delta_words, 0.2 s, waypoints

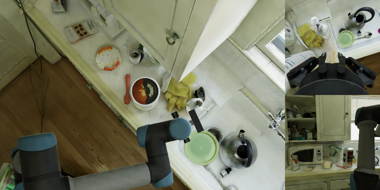R 165 1332 99, 13 99 10, 40 4 -91, 44. Camera 1535, 0 98 18, 100 0 0

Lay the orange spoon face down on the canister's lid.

R up 3 tipaway 0 close 1
